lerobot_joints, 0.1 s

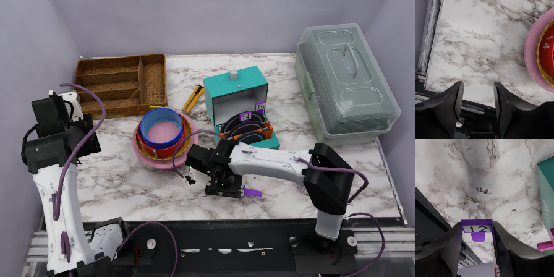R joints 64 106 78 -62 5 -17, 152 -45 65, 6 -6 -100, 99 -15 6, 37. L joints 16 57 73 -65 1 0, 218 369 253, 62 18 -77, 27 -96 0, 39. Camera -156 38 956, 48 0 -88, -1 -100 -1
{"right_j1.pos": 64.0, "right_j2.pos": 106.3, "right_j3.pos": 77.7, "right_j4.pos": -62.5, "right_j5.pos": 5.4, "right_j6.pos": -16.9, "right_grip.pos": 45, "left_j1.pos": 15.6, "left_j2.pos": 57.5, "left_j3.pos": 72.5, "left_j4.pos": -64.9, "left_j5.pos": 0.8, "left_j6.pos": 0.0, "left_grip.pos": 47}

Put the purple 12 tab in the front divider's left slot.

{"right_j1.pos": 62.9, "right_j2.pos": 95.0, "right_j3.pos": 76.6, "right_j4.pos": -55.6, "right_j5.pos": 14.7, "right_j6.pos": -8.3, "right_grip.pos": 0, "left_j1.pos": 15.6, "left_j2.pos": 57.5, "left_j3.pos": 72.5, "left_j4.pos": -64.9, "left_j5.pos": 0.8, "left_j6.pos": 0.0, "left_grip.pos": 48}
